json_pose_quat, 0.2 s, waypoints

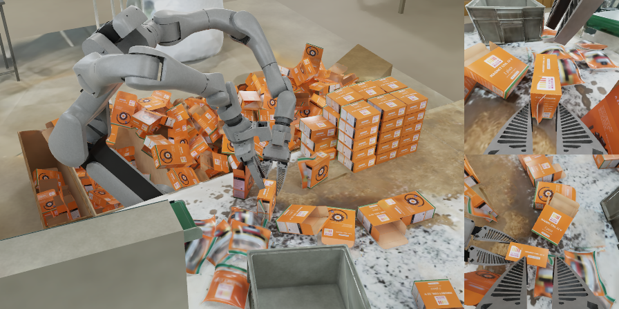R 496 -58 171, 36 10 -93, 29 -96 1, 51. L 500 36 58, 6 -74 -67, -99 -14 7, 48. Camera 908 -1462 1270, -28 78 -56, 94 34 0
{"right": {"position": [0.496, -0.058, 0.171], "rotation": [0.023, -0.971, -0.144, -0.188], "gripper": 0.051}, "left": {"position": [0.500, 0.036, 0.058], "rotation": [0.289, 0.700, -0.588, 0.283], "gripper": 0.048}}

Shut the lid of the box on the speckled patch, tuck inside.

{"right": {"position": [0.497, -0.059, 0.170]}, "left": {"gripper": 0.078}}
